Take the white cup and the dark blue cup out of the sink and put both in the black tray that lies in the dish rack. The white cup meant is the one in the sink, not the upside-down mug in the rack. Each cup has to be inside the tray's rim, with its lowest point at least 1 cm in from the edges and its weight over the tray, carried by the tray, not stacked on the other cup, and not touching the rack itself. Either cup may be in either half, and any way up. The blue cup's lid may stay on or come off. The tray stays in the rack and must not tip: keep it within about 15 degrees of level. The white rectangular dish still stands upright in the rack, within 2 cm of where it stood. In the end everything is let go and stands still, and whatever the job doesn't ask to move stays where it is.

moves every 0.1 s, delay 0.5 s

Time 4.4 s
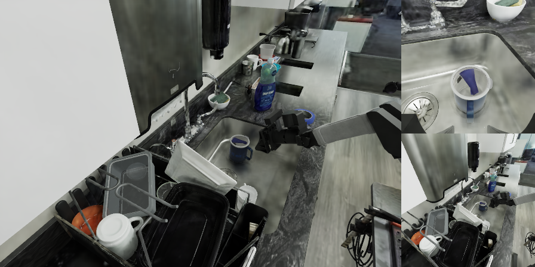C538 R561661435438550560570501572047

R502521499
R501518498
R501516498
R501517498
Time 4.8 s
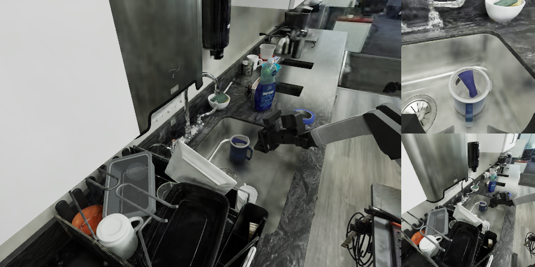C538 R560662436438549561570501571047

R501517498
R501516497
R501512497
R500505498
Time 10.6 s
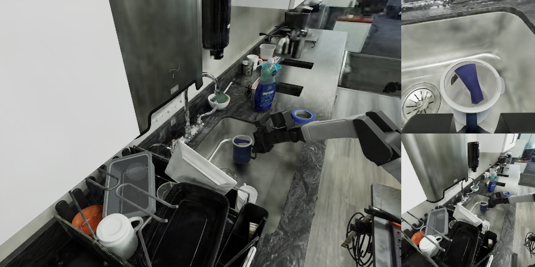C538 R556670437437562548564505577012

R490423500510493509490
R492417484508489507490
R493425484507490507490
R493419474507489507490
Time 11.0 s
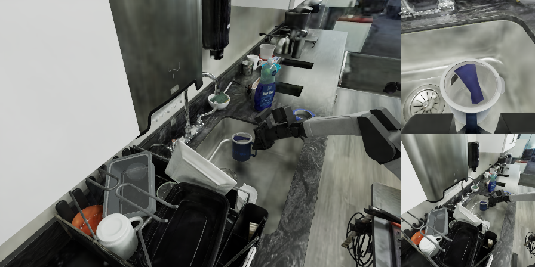C538 R555663437434560545560506580012

R493419465507488508490
R495422452505486506490
R492438462505488506490
R488437459505486506490
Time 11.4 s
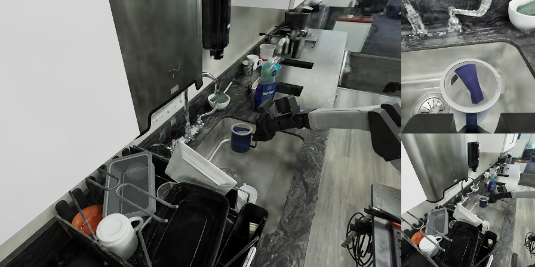C538 R554651436431557544556505582011

R489437454505485506490
R493434445503485505490
R494444457503488505490
R493439456504487506490
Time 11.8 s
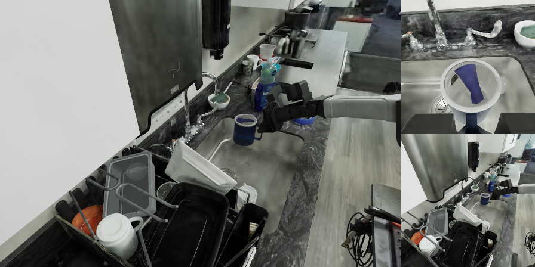C538 R556634427426554539550505587011

R494437453504486506490
R496435445503485505490
R496430438503484505490
R495442452503487506490
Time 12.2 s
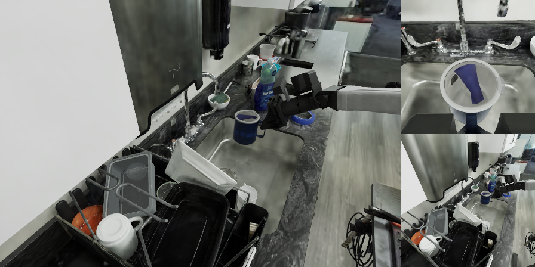C538 R554621415421553531540505592011

R495439452503486506490
R496436452503486506490
R497430446503485506490
R498439455504488507490
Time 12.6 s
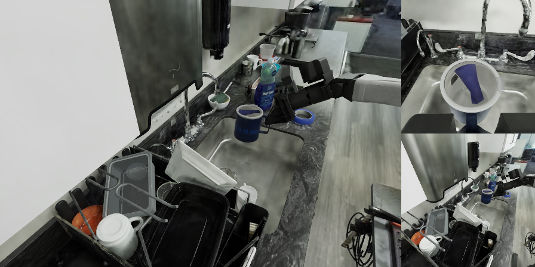C538 R553608404418552523531505595011

R498434450504486508490
R495437444503485508490
R491438437503484507490
R492451448502487506490
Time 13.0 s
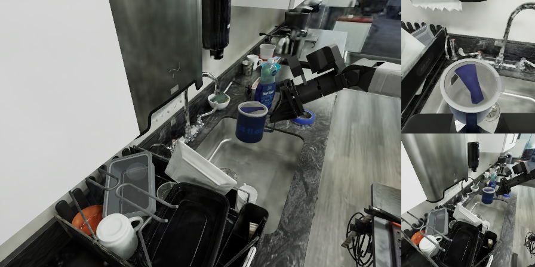C538 R552596391416553514520506598011

R490458449502487506490
R490465455501489506490
R487469454501489505490
R490471464502492506490
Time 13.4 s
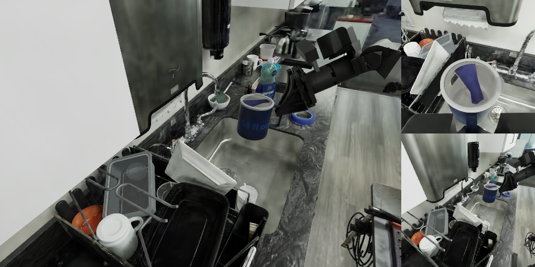C538 R551583379414551506510505599011

R485473463502492506490
R482478464502492506490
R478478461502492506490
R481479470502494506490
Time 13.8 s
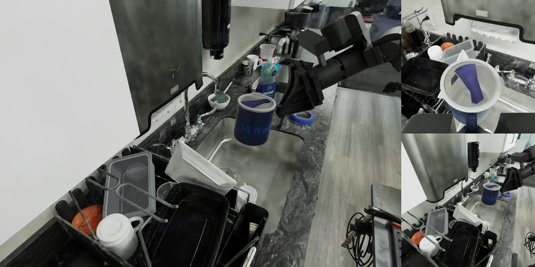C538 R546575365413550495498506600011

R478484471501494506490
R475491473500495505490
R470496470500494504490
R472495477500495504490
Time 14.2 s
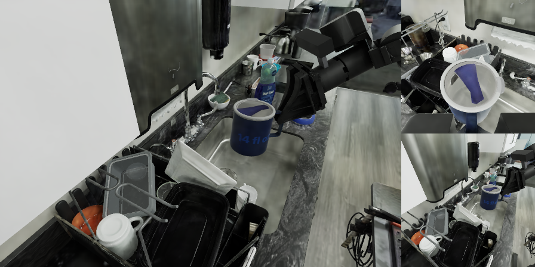C538 R543573355414550489490505599011

R469497478501495505490
R468498479501495506490
R464500477502494507490
R467497483502495508490
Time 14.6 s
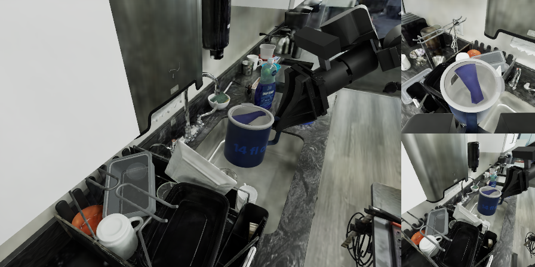C538 R537570342414548481481505598011

R464499483502495508490
R463501485502495509490
R458502484502494510490
R464499487501495510490
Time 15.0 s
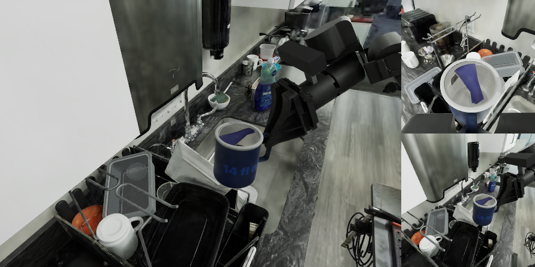C538 R530574334417550474474506596011

R464501485501494510490
R463502484501494510490
R461501483501493511490
R466497484501493510490
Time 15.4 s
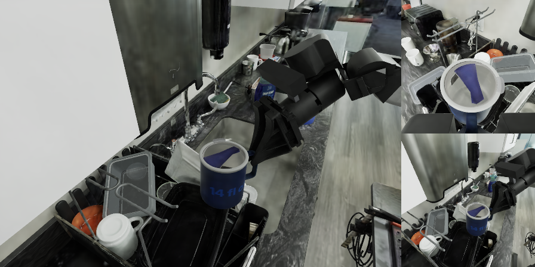C538 R522580327420551469468507594011

R471498486501495510490
R476496488501496510490
R479495490501497510490
R479498491500497509490
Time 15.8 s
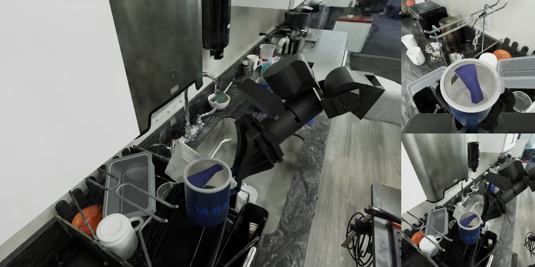C538 R514587323421551465463507593011

R481502491500497507490
R483502493500498506490
R484504494500498506490
R485504494500499506490
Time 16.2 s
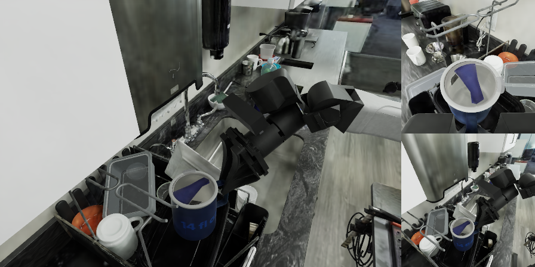C538 R508591320422550463460506591011

R485504494500499506490
R485502494500499506490
R485497494500499507490
R485495496500499507490
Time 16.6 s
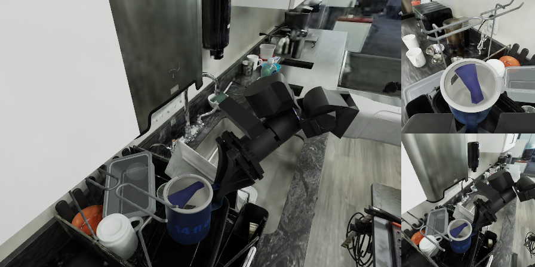C538 R506592318421548462459504591011

R487496497500500506490
R488497497499500505490
R488497497499500505490
R489496497500500506490
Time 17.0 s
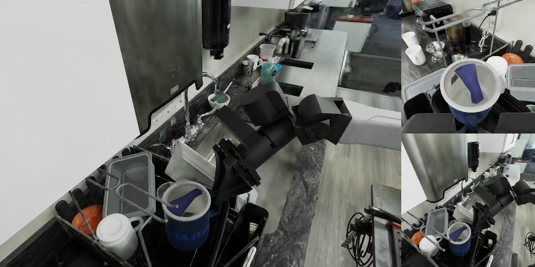C538 R505595317422549461458505591011

R489496497500499506490
R490496497500499505490
R493494498500500504490
R495493499500500504490
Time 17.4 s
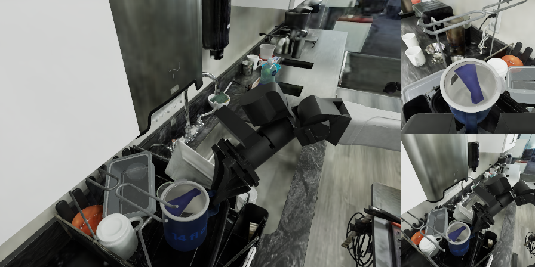C538 R504595317421548461458504591011

R497494500
R499496500
hold
R502500500
